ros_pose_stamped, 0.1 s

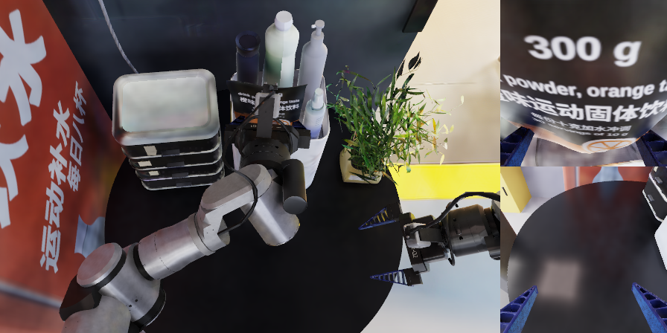R 336 -240 169, -12 86 -49, 99 14 0, 103. L 585 -25 301, 87 -6 -49, -7 -100 0, 99. Camera 154 7 1059, 39 1 -92, 1 -100 0
right_pose: {position: {x: 0.3355, y: -0.2396, z: 0.1694}, orientation: {x: -0.567, y: -0.652, z: -0.330, w: 0.380}}
right_gripper: {position: 0.1030}
left_pose: {position: {x: 0.5852, y: -0.0245, z: 0.3013}, orientation: {x: 0.864, y: -0.030, z: 0.503, w: 0.019}}
left_gripper: {position: 0.0992}

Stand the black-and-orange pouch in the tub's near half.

right_pose: {position: {x: 0.3356, y: -0.2397, z: 0.1694}, orientation: {x: -0.567, y: -0.652, z: -0.330, w: 0.380}}
left_pose: {position: {x: 0.5855, y: -0.0261, z: 0.3044}, orientation: {x: 0.862, y: -0.031, z: 0.505, w: 0.020}}
left_gripper: {position: 0.1000}
